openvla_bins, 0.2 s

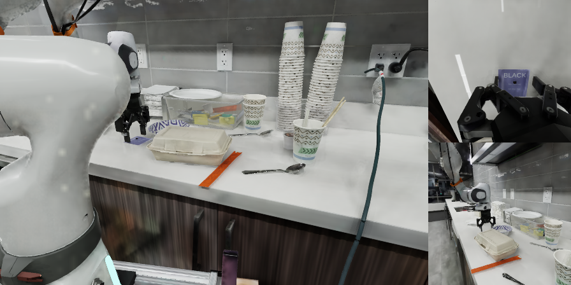R -283 -18 890, 2 93 37, 45 -34 83, 77. Camera 332, 0 -92 -38

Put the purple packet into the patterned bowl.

128 128 128 128 128 128 222
